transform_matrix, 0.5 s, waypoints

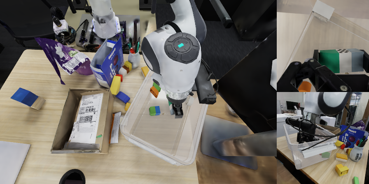R 556 359 37, -1 22 -97, 100 1 0, 72. Camera 753 194 554, -46 1 -89, 1 100 1
matrix: -0.006 1.000 -0.006 0.556 0.975 0.007 0.224 0.359 0.224 -0.005 -0.975 0.037; gripper: 0.072

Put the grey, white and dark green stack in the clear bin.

matrix: -0.012 1.000 0.018 0.567 0.976 0.008 0.216 0.357 0.215 0.020 -0.976 0.019; gripper: 0.032
